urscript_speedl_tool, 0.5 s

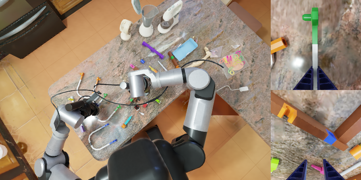R 89 892 182, 23 96 15, 1 -16 99, 27. L -249 916 60, 24 93 28, 76 0 -64, 8. Camera 960, 0 99 17, 100 0 0

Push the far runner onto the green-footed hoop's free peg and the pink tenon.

speedl(in_tool([-0.031, 0.012, 0.008, 0.06, -0.06, 0.56]), a=5) # right
rq_move(186) # right
speedl(in_tool([0.132, 0.000, -0.021, -0.01, -0.35, 0.02]), a=5) # left
rq_move(255) # left
